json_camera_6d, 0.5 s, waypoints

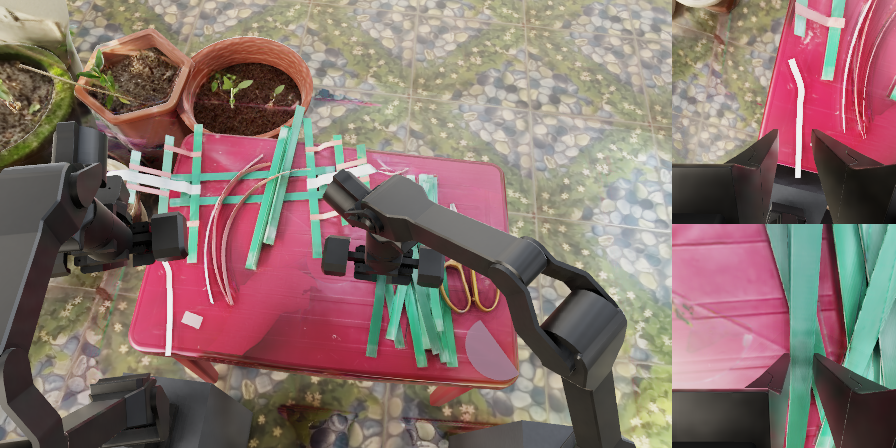R 75 92 826, 3 47 88, 99 11 -9, 13. L -292 51 706, -3 33 94, 99 -14 8, 23. Camera 794, 2 -44 -90
{"right": {"position": [0.075, 0.092, 0.826], "rotation": [0.142, -0.875, 0.463, 0.989, 0.112, -0.092], "gripper": 0.013}, "left": {"position": [-0.292, 0.051, 0.706], "rotation": [-0.158, -0.932, 0.325, 0.987, -0.139, 0.082], "gripper": 0.023}}

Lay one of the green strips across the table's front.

{"right": {"position": [0.075, 0.077, 0.797], "rotation": [0.142, -0.874, 0.466, 0.989, 0.110, -0.094], "gripper": 0.000}, "left": {"position": [-0.292, 0.051, 0.706], "rotation": [-0.159, -0.933, 0.324, 0.987, -0.140, 0.081], "gripper": 0.023}}
